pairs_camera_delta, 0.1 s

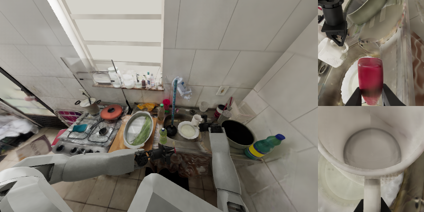R 378 184 821, -8 10 99, 99 -9 9, 11. L 93 288 584, 92 -3 39, 7 99 -11, 18. Base. Head 25 46. Camera 800, 0 -71 -70

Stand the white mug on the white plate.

R: position x=-31 y=+10 z=+12 rotation rx=+0.6 ry=-4.5 rz=-4.7 grip=-11 | L: position x=+0 y=+0 z=+0 rotation rx=-0.1 ry=-0.1 rz=+0.1 grip=-18 | base forward=+0 left=+0 turn_left=+0.0
